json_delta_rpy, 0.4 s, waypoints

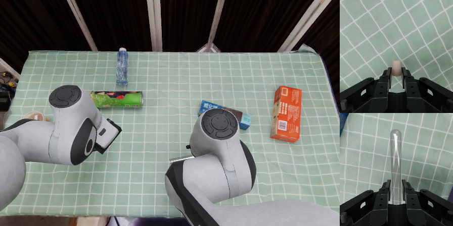R 365 -102 119, 0 -1 -100, -97 -25 1, 19. L 401 233 81, -8 1 -100, -86 50 7, 17. Camera 229 -13 834, 37 2 -93, 6 -100 0

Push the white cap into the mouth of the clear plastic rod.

{"right": {"position": {"x": -0.4, "y": -0.1, "z": -0.6}, "rotation": {"roll": 0.0, "pitch": 0.1, "yaw": 0.0}, "grip": 0.00}, "left": {"position": {"x": -41.0, "y": -97.1, "z": 26.3}, "rotation": {"roll": 7.7, "pitch": 14.4, "yaw": 22.9}, "grip": 0.01}}
